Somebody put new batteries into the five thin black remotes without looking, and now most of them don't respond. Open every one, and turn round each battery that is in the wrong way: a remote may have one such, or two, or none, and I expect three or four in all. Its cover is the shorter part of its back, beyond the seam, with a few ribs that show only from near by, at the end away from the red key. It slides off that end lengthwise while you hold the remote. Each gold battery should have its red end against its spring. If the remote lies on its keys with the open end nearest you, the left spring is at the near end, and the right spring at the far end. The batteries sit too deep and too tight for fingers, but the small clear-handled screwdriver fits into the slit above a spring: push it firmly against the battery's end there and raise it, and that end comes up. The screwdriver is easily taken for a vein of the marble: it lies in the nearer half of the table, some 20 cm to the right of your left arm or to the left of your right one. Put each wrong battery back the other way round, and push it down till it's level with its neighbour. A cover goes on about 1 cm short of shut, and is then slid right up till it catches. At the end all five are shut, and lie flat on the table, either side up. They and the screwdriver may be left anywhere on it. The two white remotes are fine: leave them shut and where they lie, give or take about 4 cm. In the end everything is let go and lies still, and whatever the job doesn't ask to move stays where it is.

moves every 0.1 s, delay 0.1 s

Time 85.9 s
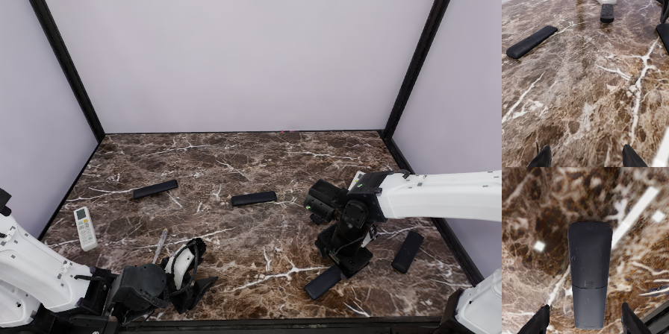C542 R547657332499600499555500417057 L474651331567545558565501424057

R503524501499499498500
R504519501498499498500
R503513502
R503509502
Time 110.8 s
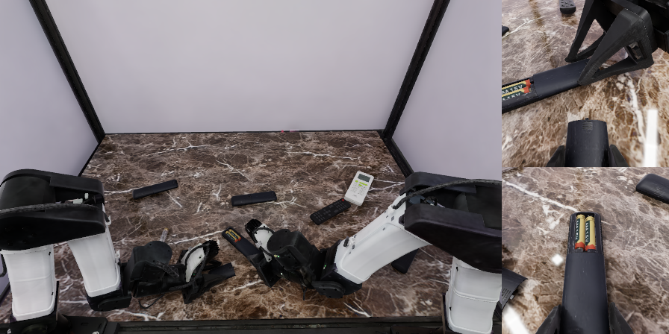C542 R499662347444560557571499570037 L481662335583544535538500408035

R502504497
R502504498
R502504498
R502504498
R501503499
R501502499
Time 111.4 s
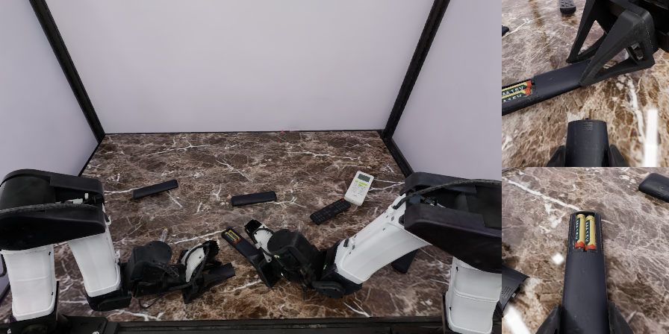C542 R499663346444560556570499571037 L481662335583544535538500408035

R501502500
R501502500
R501502500 L500499500500500500523
R501502500 L500499500500500500523
L497503498499500503516
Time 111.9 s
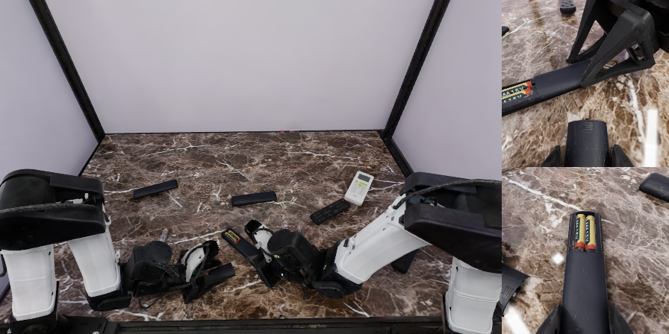C542 R499663346444561556570499571037 L481662335583544535538500408057

L494507497498500506500
L489504495496501509500
R501502500 L485499494494501511500
L476496497491499513500
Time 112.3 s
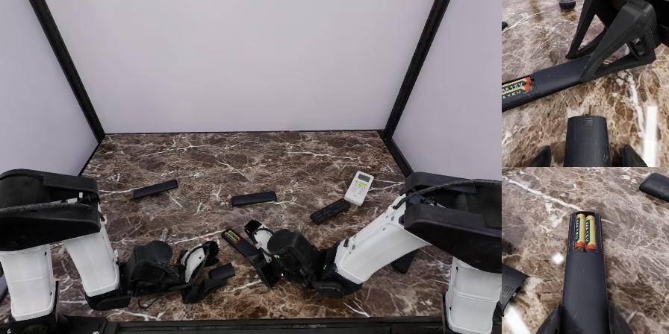C542 R499663346444561556570499571037 L479662335581548534539500408057

L469497501488496515500
L463503501484493519500
L460508499480491521500
L461509498477489523500
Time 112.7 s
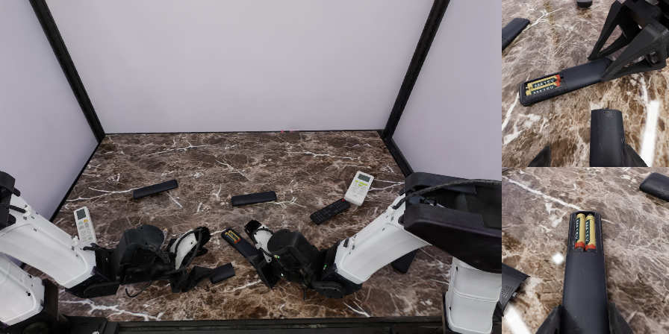C542 R499663346444561556570499571037 L471656338574557537546497411057

L462507499475487523500
L459507498471484525500
L454507496468481527500
L450504495463477529500
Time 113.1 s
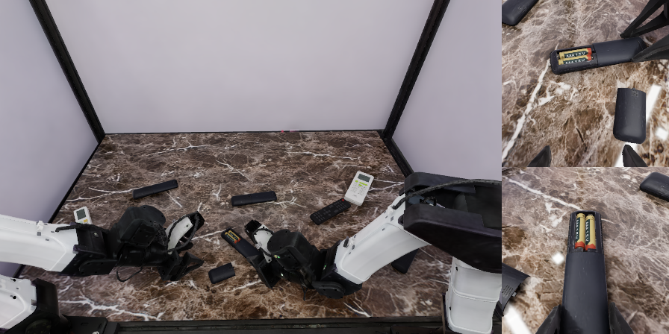C542 R499663346444561556570499571037 L463654343556575534561490421057

L447501494461473530500
L447499495458469531500
L446501494456467532500
L449501494456466530500
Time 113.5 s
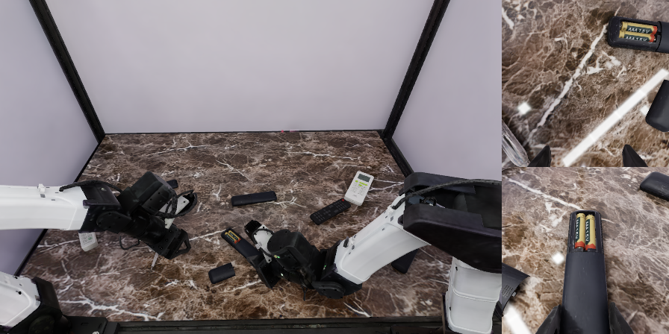C542 R499663346444561556570499571037 L452652349528594519584486447057

L453498494458467528500
L462499494463471523500
L470499495468475519500
L478502493476482514500
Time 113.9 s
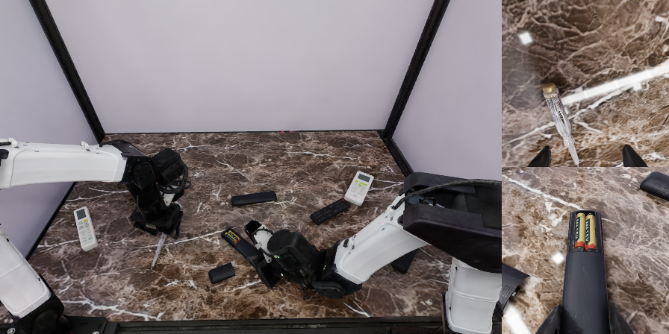C542 R499663346444561556570499571037 L442654356504600493598494480057

L485503492482487510500
L490500488487493506500
L494495487491496504500
L496492489493498502500
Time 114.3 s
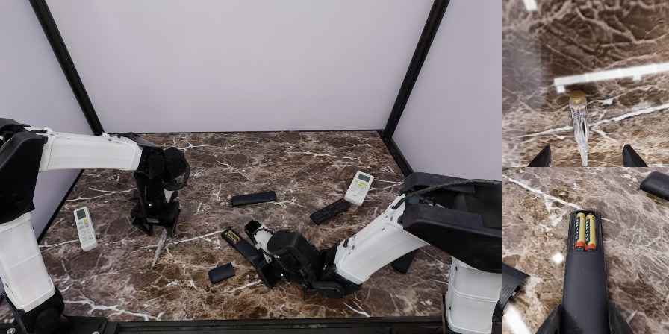C542 R499663346444561556570499571037 L439657357499599483599499489057

L497491489494498502500
L497491490494498502500
L497491490494499502500
L497493490495499502500
